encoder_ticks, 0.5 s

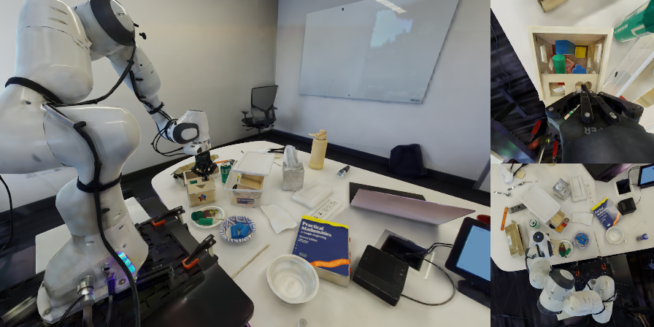R joints 67 40 -30 -127 45 155 113, 442 269 128, 0 -1 -100, 92 -39 1, 0. Camera 0 -485 631, 62 65 -44, 72 -70 -2
2813,2502,1705,603,2559,3807,3331,0

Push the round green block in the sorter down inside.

2850,2449,1658,575,2526,3775,3354,0
